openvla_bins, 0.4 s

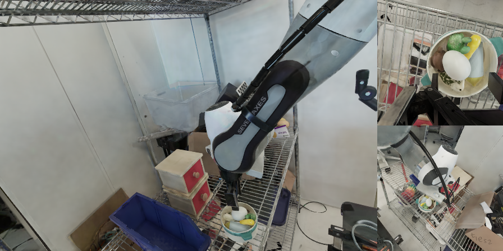R 165 255 625, 25 90 35, -36 43 -83, 67. Camera 615, -25 -90 -36

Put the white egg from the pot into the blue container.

128 130 129 128 128 128 195
